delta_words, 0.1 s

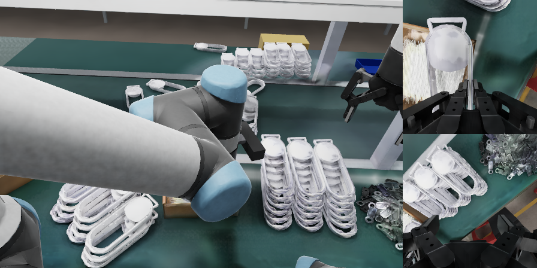R 335 330 412, -2 100 -2, 72 0 -69, 85. L 45 519 404, 0 100 1, 30 1 -95, 6. Camera 632, 2 65 76, 100 -3 0

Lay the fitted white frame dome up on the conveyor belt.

R right 0 L left 37 away 102 ccw 12 close 6
